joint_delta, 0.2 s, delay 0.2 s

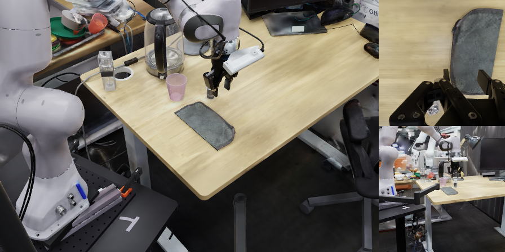R joints 17 21 -44 -121 22 135 -109, 520 -251 133, 1 0 -100, -93 37 -1, 50. Camera -418 -669 976, 62 35 -70, 50 -87 0

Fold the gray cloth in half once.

R495503504505501498498501
